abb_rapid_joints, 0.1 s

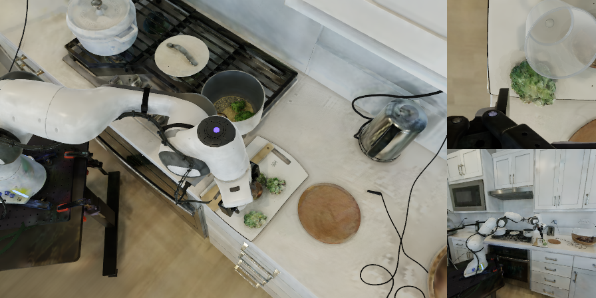R joints -16 40 -3 -63 -1 116 25, 762 -260 105, 19 -10 -98, 69 72 6, 76. Camera 664 -519 955, 6 44 -90, 99 -13 0
MoveAbsJ [-16.4,39.8,-2.9,-62.7,-0.9,115.7,24.6], vmax, fine, tool0;
g_MoveTo 76.4;

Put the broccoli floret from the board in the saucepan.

MoveAbsJ [-17.9,41.9,-2.2,-59.9,0.6,115.3,23.3], vmax, fine, tool0;
g_MoveTo 75.9;
